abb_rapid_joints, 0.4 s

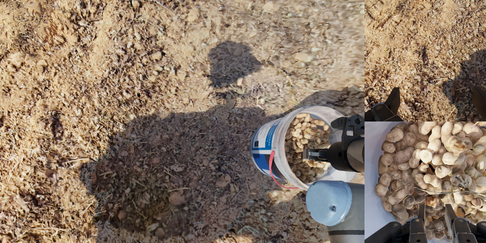R joints -98 -90 -111 -69 90 -2, 438 -473 228, -1 0 -100, -11 -99 0, 27. L joints -46 -54 -110 -86 71 39, 372 338 461, 46 -1 -89, 1 -100 2, 88. Camera 456 7 868, 13 -14 -98, -2 -99 14
T_ROB_R: MoveAbsJ [-98.1,-89.8,-111.5,-68.9,90.5,-2.2], vmax, fine, tool0;
T_ROB_R: g_MoveTo 26.8;
T_ROB_L: MoveAbsJ [-45.6,-53.9,-110.2,-85.7,70.9,39.2], vmax, fine, tool0;
T_ROB_L: g_MoveTo 87.6;

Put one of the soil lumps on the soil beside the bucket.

T_ROB_R: MoveAbsJ [-97.6,-89.7,-112.4,-68.0,89.9,-1.2], vmax, fine, tool0;
T_ROB_R: g_MoveTo 26.4;
